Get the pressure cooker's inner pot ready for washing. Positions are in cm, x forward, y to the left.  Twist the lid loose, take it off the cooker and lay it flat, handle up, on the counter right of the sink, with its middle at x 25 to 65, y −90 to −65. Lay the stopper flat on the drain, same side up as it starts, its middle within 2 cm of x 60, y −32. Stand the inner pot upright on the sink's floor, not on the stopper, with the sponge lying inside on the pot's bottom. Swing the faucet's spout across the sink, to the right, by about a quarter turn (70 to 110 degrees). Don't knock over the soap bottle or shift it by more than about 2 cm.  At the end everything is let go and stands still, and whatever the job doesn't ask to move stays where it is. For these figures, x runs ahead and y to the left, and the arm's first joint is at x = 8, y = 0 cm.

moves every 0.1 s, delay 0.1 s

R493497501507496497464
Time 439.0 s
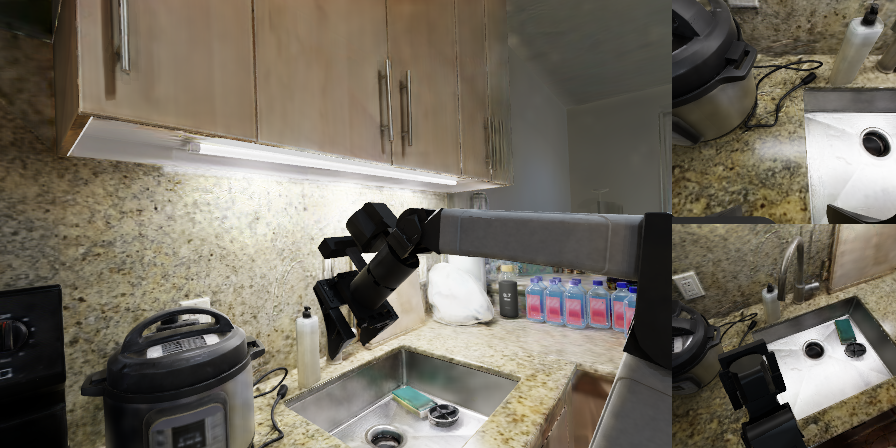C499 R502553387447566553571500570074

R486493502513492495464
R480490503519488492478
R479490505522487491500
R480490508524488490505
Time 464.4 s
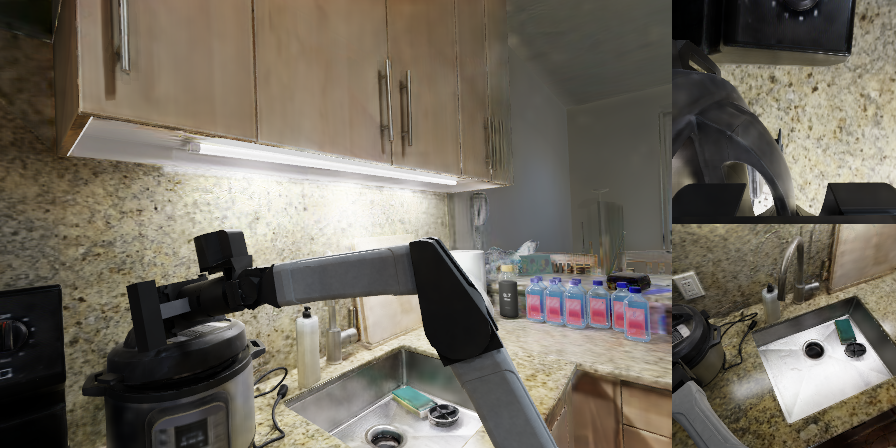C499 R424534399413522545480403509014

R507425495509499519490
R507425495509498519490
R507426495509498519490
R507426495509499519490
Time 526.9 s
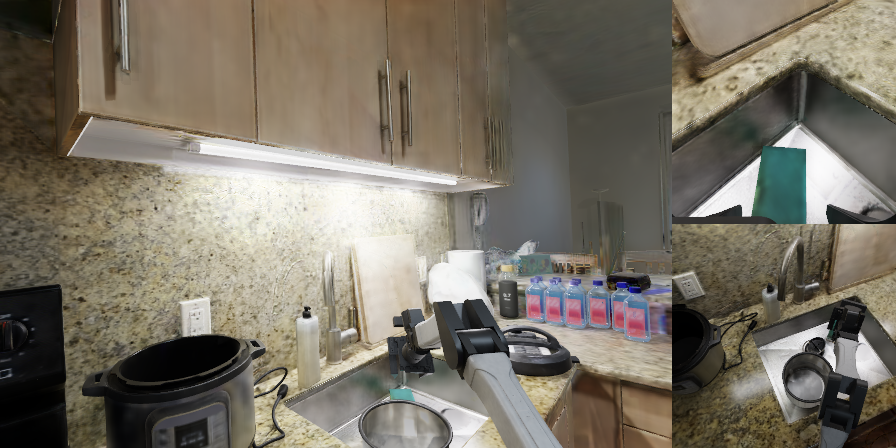C499 R548617498495555583600503503074

R491532497492505499500
R491531496492504499500
R491531495492504499500
R491530496492503500500
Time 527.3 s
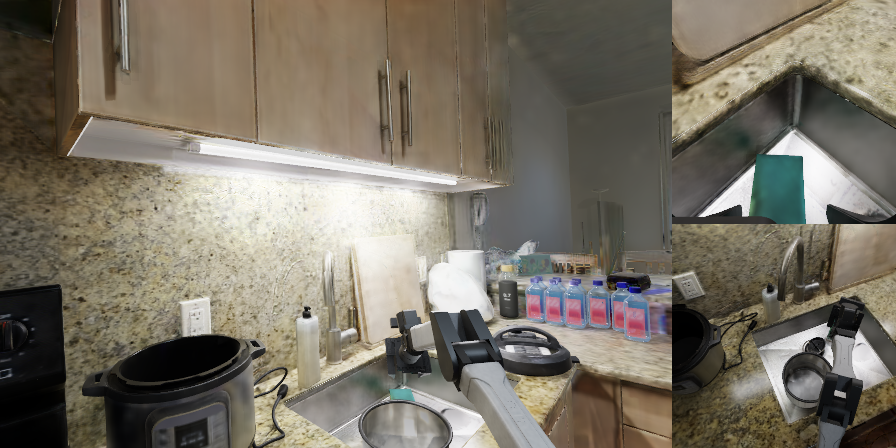C499 R548619502501555583600501498074

R492529496492503500500
R492529493492502500500
R492528490492502501500
R491528488492501501500
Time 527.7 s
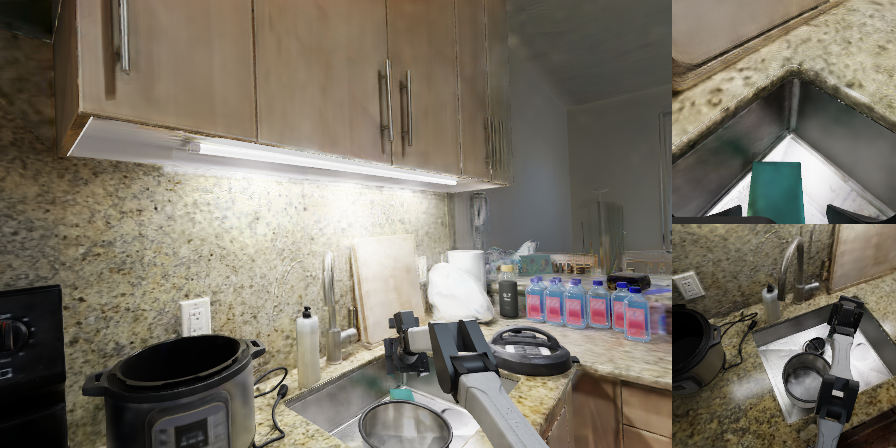C499 R548620504505555583600499495074

R490527489492500502500
R489526490493500502500
R489525490493499502500
R490523490494499502500
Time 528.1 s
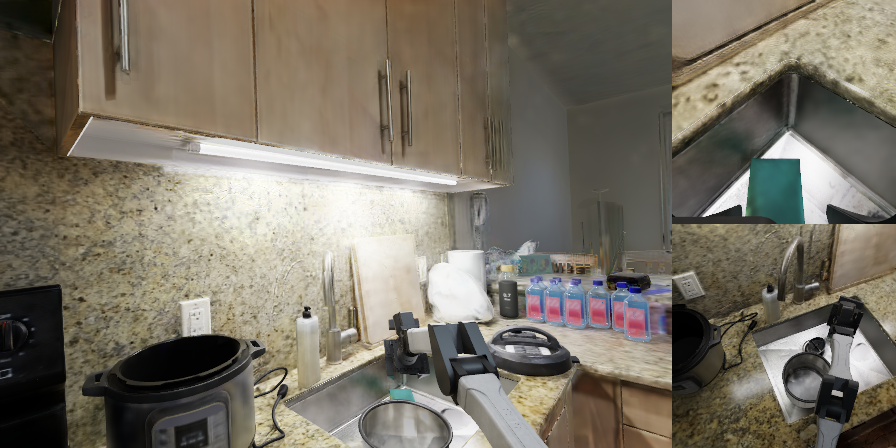C499 R548622503505557582600499494074

R493516492495499501500
R497508496
R500504498
R501502500
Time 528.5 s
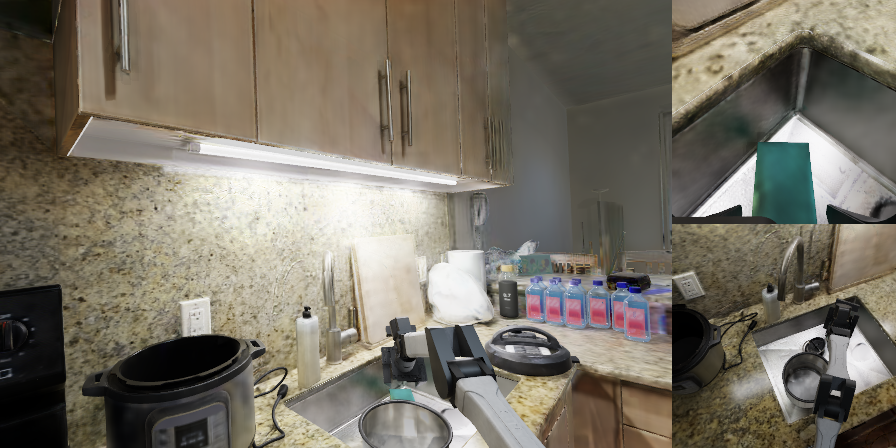C499 R546626501505561579600499495074

hold
R501498502
R501498502
R502498502
R502497502
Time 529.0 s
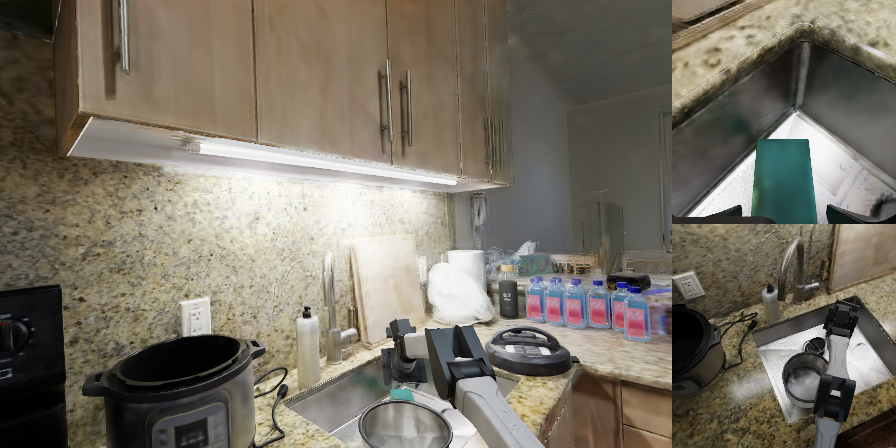C499 R546627501505562579600499495074

R501496502
R501496502
R500497501
R500498501
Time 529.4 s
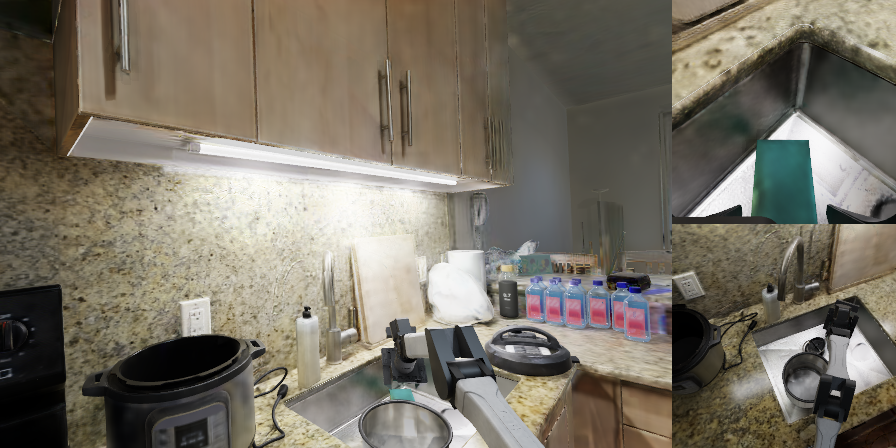C499 R546627501505561579600499495074

R499498501
R500498501
R500498501
R500498501
R499498501
hold
R500507499
R500517498
R500524497
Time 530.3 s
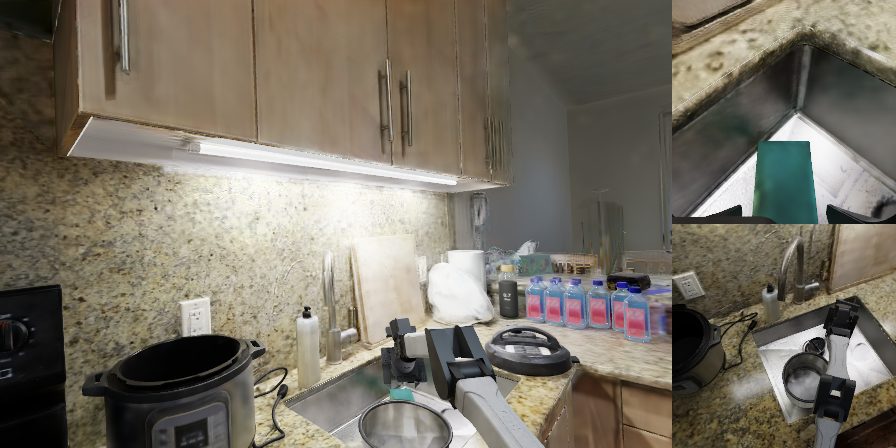C499 R545627501504561579600500495074

R500527496
R500522498
R500520499
R500519500
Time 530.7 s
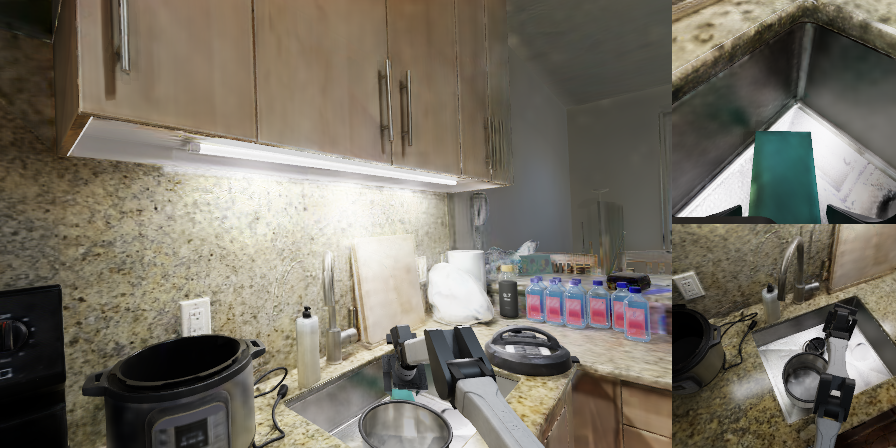C499 R546632500504562579600499495074

R500520500
R501520498
R501521497
R501520497
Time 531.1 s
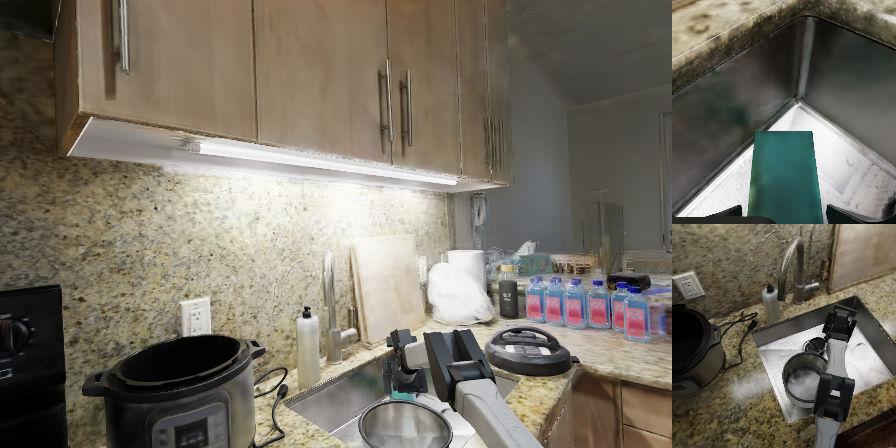C499 R545634501504561579600500495074

R500520498
R500521497
R500520497
R500517497
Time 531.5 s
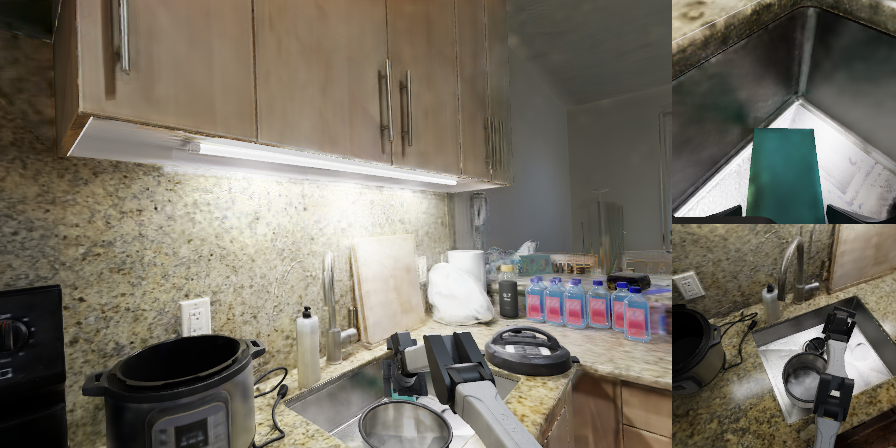C499 R545636501504561579600500495074

R501513497
R501510498
R500509499
R500509498
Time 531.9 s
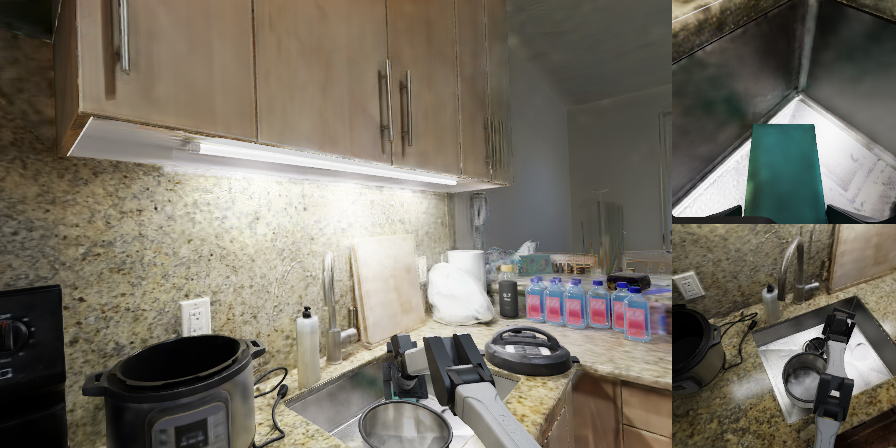C499 R545638500504561579600500495074

R500509498
R501508497
R501506498
R500502499
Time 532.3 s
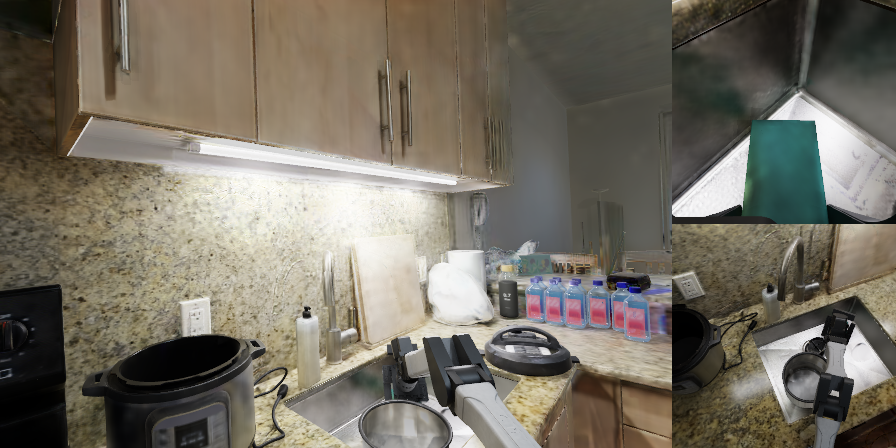C499 R546640500504561579600500495074

hold
hold
hold
hold
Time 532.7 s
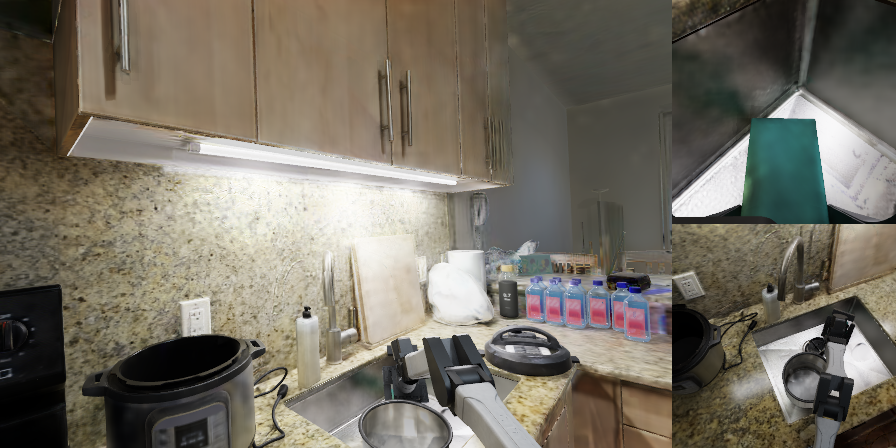C499 R546640500504561579600500495074

R501500500500501500483
R501499500500501500483
R500499500500500500494
hold
hold
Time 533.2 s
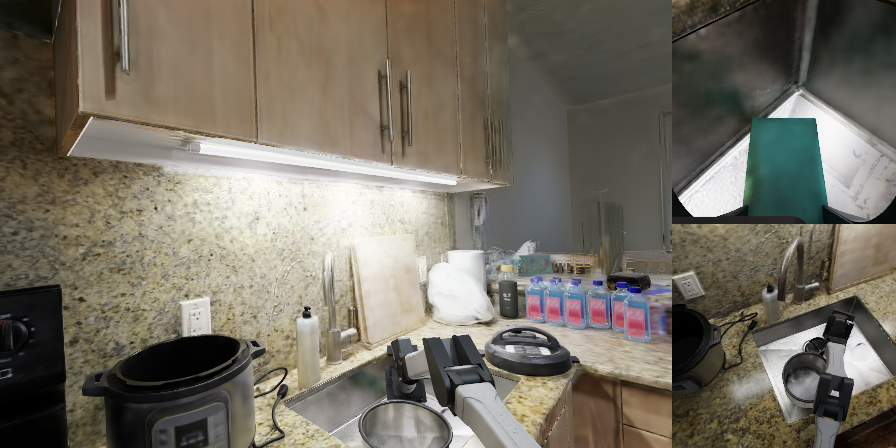C499 R546640500504561579600500495060

hold
R499477493499500500507
R498454486498500500500
R497432480496500500500
R496412480496500500500
R495419490
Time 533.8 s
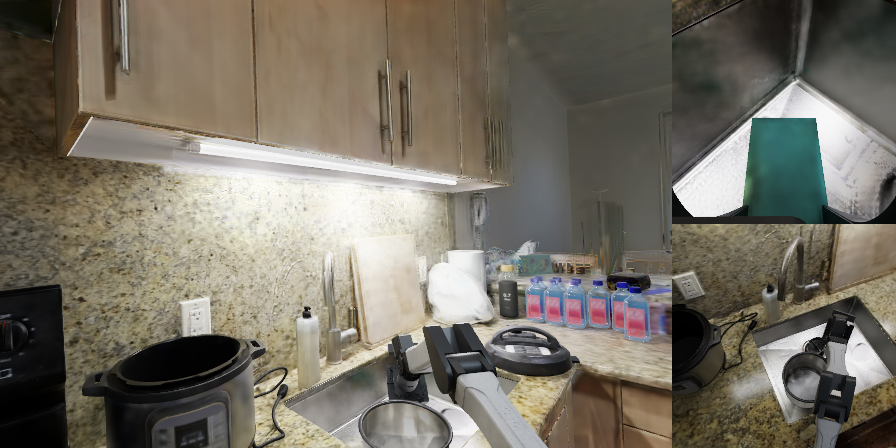C499 R546634494505566575600498495060

R492416484499500501500
R490422472496499501500
R487430453489499501500
R484430443486498501500
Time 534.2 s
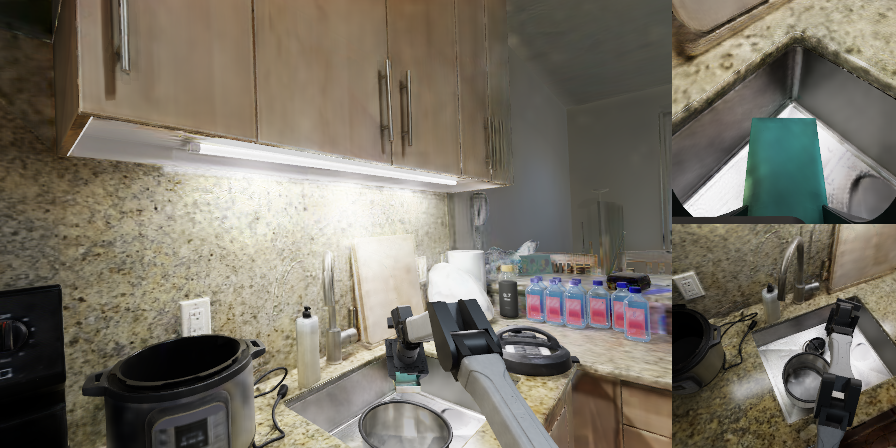C499 R546616491504566575600499495060

R486444456490499501500
R487455457490499501500
R489467454488499501500
R490473446485499500500
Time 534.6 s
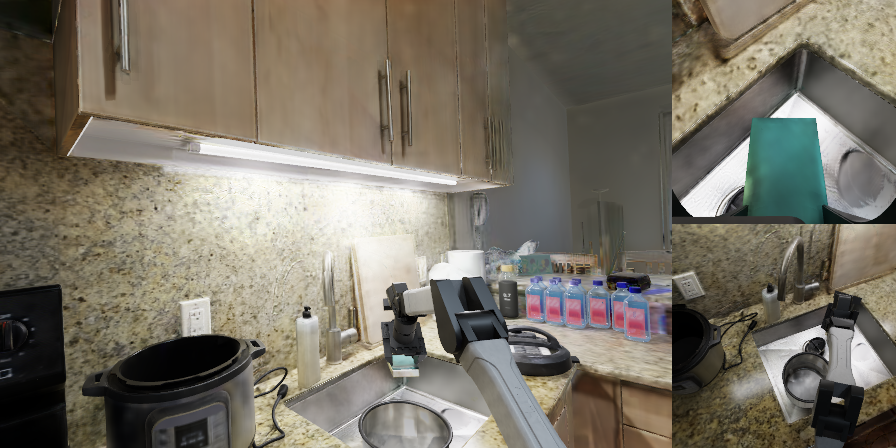C499 R543602480503572569600499497060

R491473455488499500500
R489467455489498501500
R488463454490498502500
R488462448489498502500
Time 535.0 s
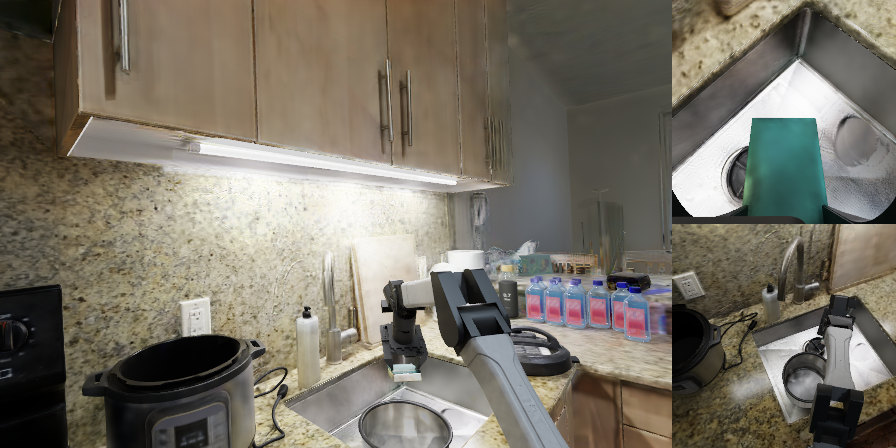C499 R541601469504581558600497498060

R489465456491499502500
R488466455491498502500
R488468452489498502500
R488468445487498502500
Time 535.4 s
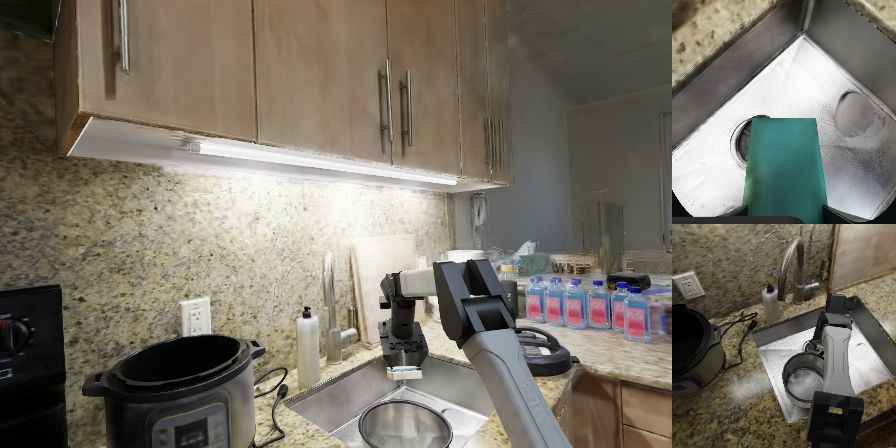C499 R539596458503587550600497500061

R489469454490499502500
R489468452490499502500
R490468449489499502500
R489467443487499502500
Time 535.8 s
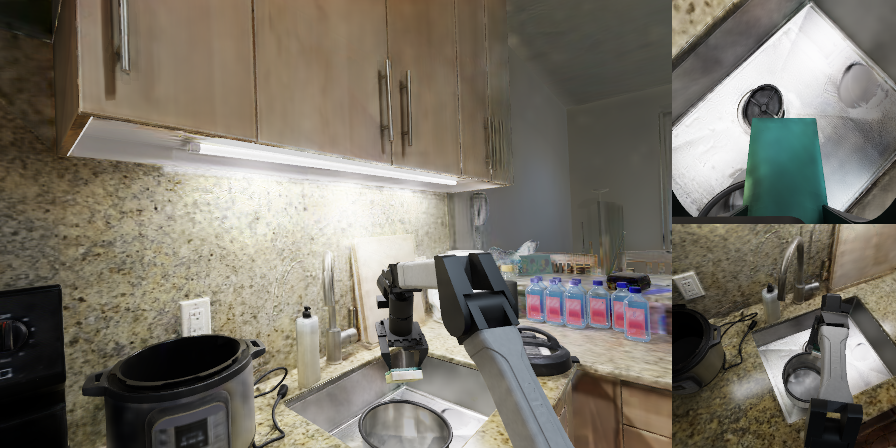C499 R537592448502592540600497501061

R491470452490499502500
R490474450490499502500
R491479447489499502500
R490482443487499501500
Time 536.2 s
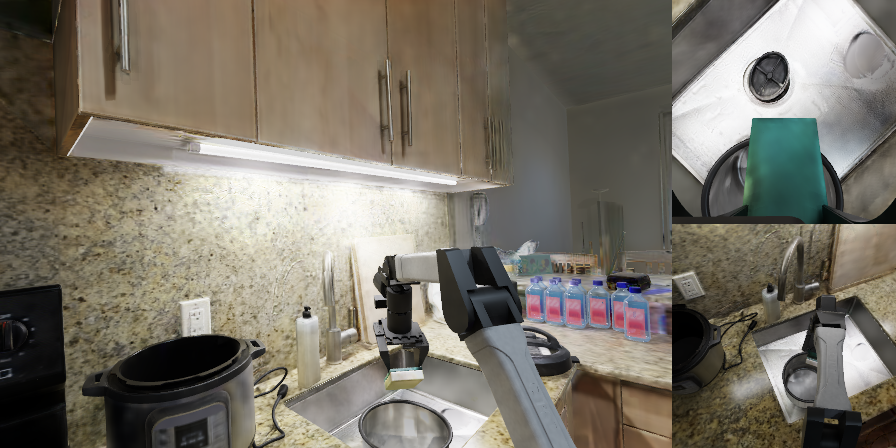C499 R535589436501595530600498503061

R491496453490499502500
R492509466494499502500
R495515477497500502500
R493519493502500503500
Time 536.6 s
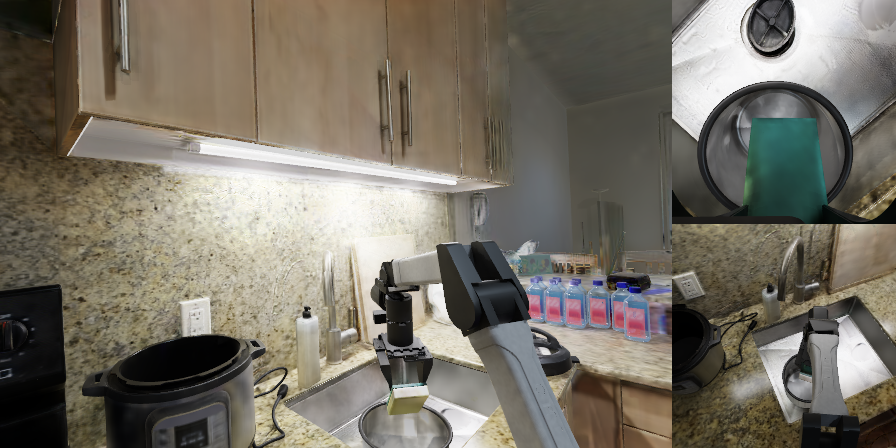C499 R534594422503599515600497504061

R491520505507500504500
R490517509509500505500
R489519511509500505500
R489522513509500505500
